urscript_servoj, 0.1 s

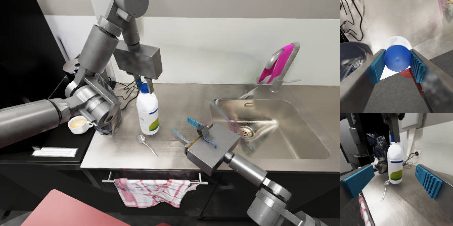R joints 136 -87 17 86 11 -14 -146, 402 108 198, 42 90 -8, 91 -42 0, 74. L joints -158 -97 114 -78 -25 131 -30, 479 280 261, 17 -3 -98, -10 -99 1, 37. Torso joints 219. Base. Head 21 45. Camera 52 27 615, 67 24 -70, 35 -94 1
servoj([2.3780, -1.5114, 0.2928, 1.4962, 0.1981, -0.2423, -2.5556]) # right
rq_move(0) # right
servoj([-2.7651, -1.6871, 1.9887, -1.3547, -0.4312, 2.2945, -0.5197]) # left
rq_move(126) # left
set_torso([0.219])
set_base([0.000, 0.000, 0.0000])
set_head([0.3607, 0.7775])

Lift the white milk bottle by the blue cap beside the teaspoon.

servoj([-2.7617, -1.7055, 1.9984, -1.3593, -0.4283, 2.3002, -0.5309]) # left
rq_move(255) # left
set_base([0.000, 0.000, 0.0001])
set_head([0.3593, 0.7749])
